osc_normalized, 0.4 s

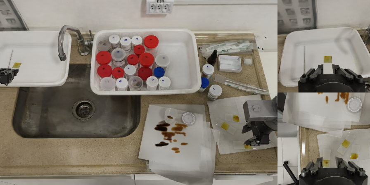R 328 -326 68, -1 3 -100, 100 -2 -1, 33. L 552 417 115, 66 -8 -75, -13 -99 -1, 24. Camera 121 6 836, 43 -1 -90, -1 -100 0

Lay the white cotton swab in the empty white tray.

[-0.023, -0.154, -0.107, -0.043, -0.007, -0.053, 0.35, 0.166, 0.188, -0.067, -0.002, -0.031, 0.127, 0.75]
